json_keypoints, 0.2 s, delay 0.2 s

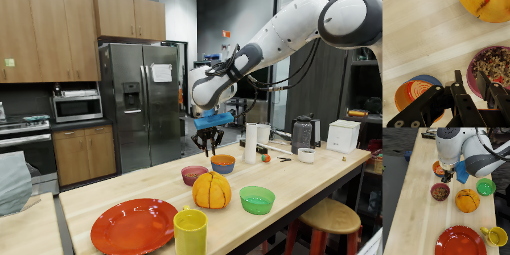R 601 77 138, -4 -15 -99, 39 91 -16, 26. Camera -49 645 463, 78 -57 -24, -59 -81 -2
{"arm": {"points": [605.5, 95.9, 256.6, 591.8, 56.6, 141.8, 609.7, 98.1, 134.6]}}

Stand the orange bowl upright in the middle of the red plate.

{"arm": {"points": [661.6, 57.9, 228.3, 644.8, 14.7, 115.2, 661.3, 56.9, 106.1]}}
